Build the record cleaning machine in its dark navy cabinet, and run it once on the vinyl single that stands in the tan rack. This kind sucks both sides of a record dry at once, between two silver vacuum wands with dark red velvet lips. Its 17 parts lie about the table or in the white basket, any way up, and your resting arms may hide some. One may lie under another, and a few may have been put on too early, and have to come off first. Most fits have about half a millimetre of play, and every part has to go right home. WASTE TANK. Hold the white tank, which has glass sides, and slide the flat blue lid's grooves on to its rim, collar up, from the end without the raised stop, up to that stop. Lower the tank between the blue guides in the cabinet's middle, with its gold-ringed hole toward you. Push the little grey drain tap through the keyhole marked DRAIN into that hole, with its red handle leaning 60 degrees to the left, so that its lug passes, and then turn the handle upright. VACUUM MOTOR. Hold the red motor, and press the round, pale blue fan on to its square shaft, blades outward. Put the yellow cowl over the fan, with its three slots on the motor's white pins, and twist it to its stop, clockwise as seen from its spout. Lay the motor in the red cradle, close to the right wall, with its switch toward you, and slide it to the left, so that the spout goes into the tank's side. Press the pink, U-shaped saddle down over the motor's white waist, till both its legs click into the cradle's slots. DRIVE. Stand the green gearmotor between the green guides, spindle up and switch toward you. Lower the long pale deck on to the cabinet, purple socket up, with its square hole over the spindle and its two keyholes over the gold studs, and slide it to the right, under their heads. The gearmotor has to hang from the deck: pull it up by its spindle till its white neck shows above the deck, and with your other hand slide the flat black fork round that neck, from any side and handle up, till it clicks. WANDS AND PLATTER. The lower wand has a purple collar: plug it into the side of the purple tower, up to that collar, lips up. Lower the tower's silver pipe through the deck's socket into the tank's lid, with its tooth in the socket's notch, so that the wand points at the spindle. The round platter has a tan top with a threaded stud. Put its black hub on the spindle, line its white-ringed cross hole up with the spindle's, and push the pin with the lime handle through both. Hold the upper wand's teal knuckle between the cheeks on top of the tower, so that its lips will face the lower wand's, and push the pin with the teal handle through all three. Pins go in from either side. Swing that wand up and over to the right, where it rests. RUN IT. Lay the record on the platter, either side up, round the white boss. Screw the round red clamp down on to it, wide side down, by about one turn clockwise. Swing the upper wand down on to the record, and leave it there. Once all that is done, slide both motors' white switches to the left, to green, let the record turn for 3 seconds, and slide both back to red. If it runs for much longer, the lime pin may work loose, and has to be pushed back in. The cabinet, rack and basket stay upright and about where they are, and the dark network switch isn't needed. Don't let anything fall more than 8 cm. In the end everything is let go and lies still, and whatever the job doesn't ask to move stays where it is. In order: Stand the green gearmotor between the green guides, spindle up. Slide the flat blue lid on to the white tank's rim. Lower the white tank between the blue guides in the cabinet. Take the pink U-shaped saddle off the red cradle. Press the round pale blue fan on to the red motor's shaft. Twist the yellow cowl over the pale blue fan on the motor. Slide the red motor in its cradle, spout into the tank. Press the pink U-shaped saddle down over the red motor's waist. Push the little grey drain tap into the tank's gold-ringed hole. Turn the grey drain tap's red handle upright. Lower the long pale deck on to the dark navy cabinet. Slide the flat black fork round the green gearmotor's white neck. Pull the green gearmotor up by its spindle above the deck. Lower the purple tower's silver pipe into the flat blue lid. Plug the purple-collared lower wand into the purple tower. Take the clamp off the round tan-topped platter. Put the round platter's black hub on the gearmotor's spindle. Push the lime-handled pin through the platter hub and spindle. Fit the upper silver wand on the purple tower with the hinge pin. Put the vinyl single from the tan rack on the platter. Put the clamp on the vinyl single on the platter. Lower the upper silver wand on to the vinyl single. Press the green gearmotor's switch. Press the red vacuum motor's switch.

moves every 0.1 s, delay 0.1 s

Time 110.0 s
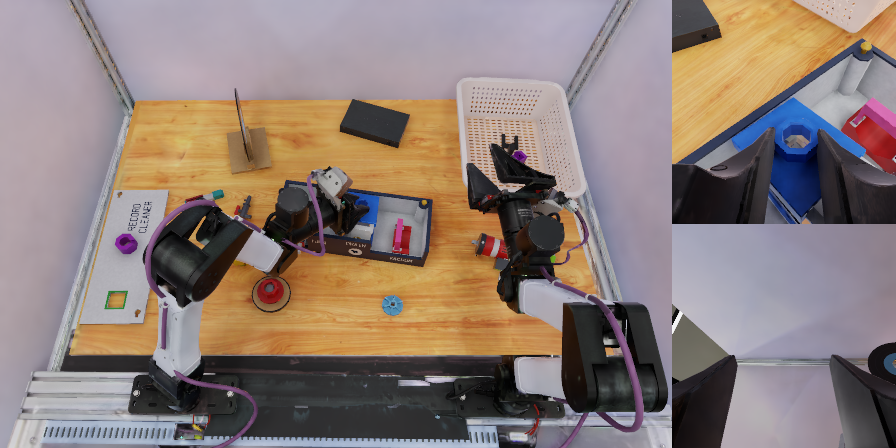C559 R568672391491482598471594515071 L514716393580512558559491420032

hold
L501499497
L501498495
L501497492
L500497490
L500497489
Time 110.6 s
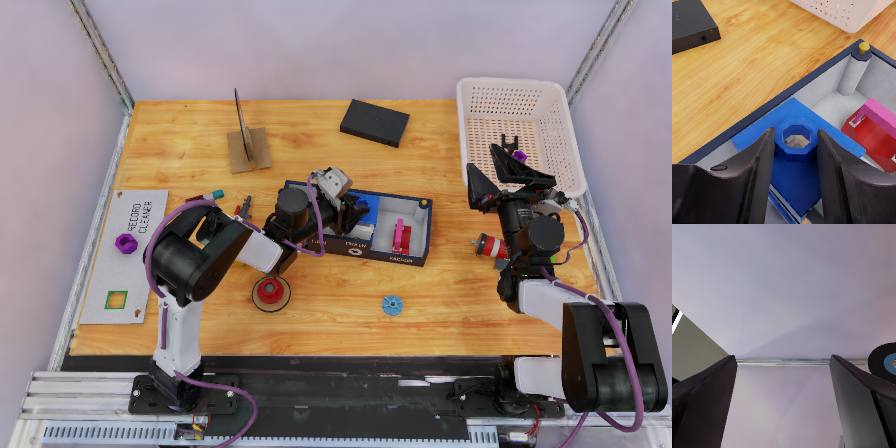C559 R568672391491482598471594515071 L514716393581511558559492419032

L500497488
L500498488
L500498487
L500498489
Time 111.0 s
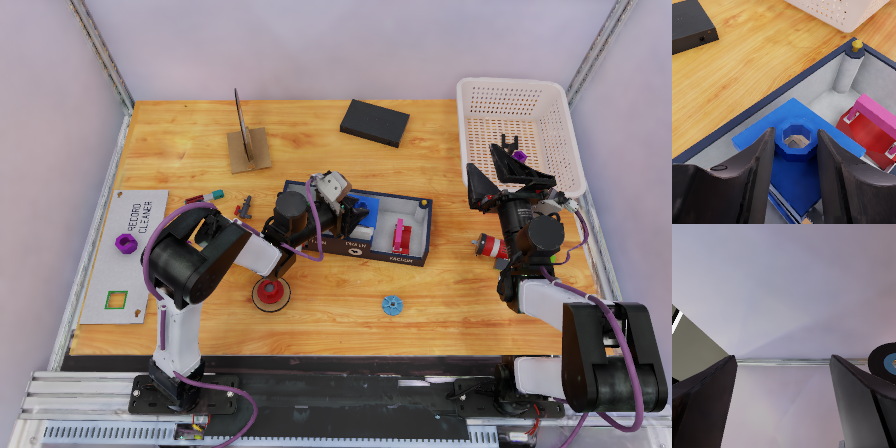C559 R568672391491482598471594515071 L514715391581511558558493419032

L500499492497500501490
L501499494497500501490
L501499495497500500490
L501499495497500500490
L501499495497500500490
L501499496497500500490
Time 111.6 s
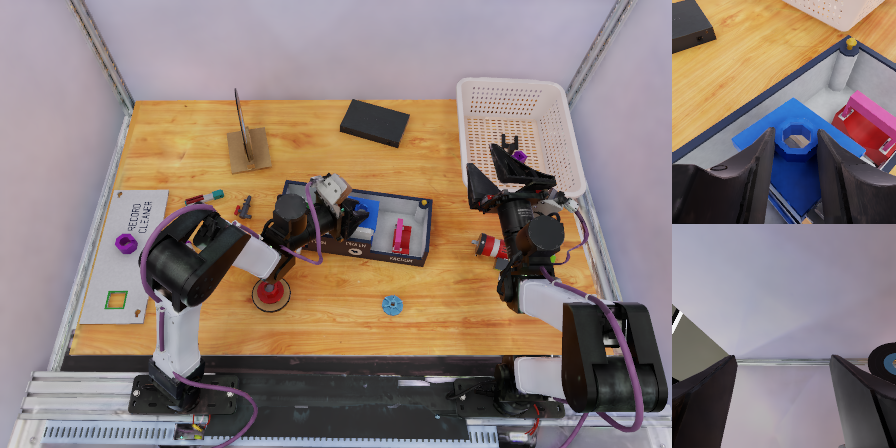C559 R568672391491482598471594515071 L514715390581511557558494419032

L500500497
L501500497
L501499497
L501499497
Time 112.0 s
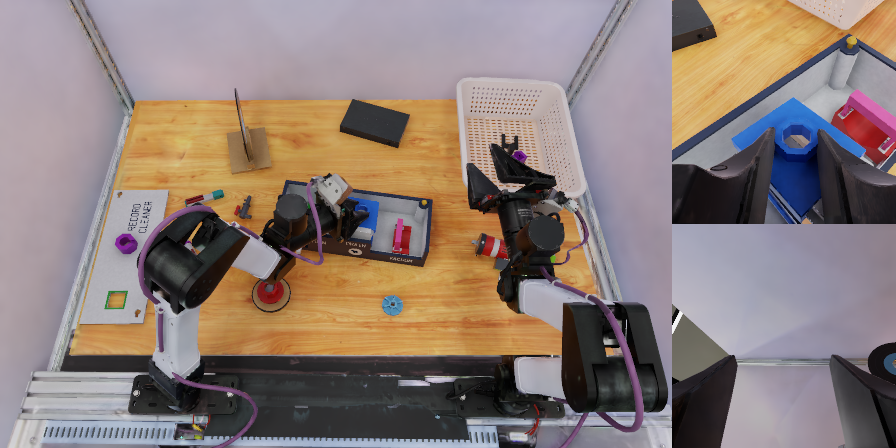C559 R568672391491482598471594515071 L514715389581512558559493419032

L500499500
L500498502500502499490
L500498505
L500497508
L501497507
L501497507
L501497507
L500498507
L500498507501501498490
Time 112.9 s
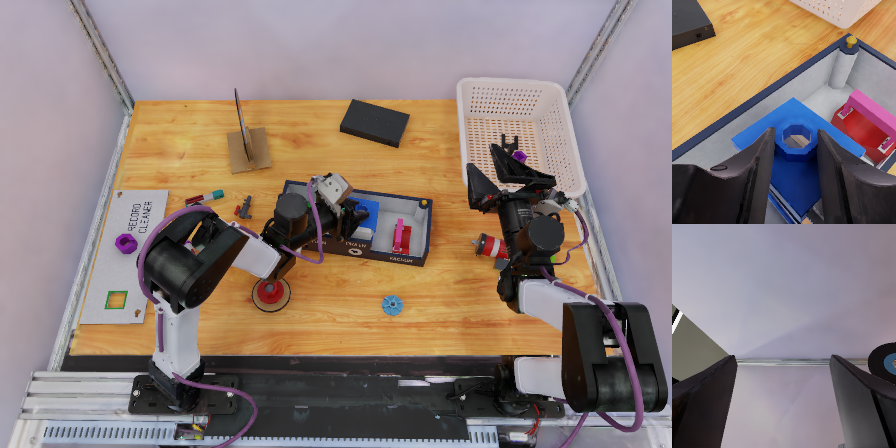C559 R568672391491482598471594515071 L514715389581512557558493419032

L501499507
L501501507
L500503507
L500504507
L500504507
L500504507
L499504507
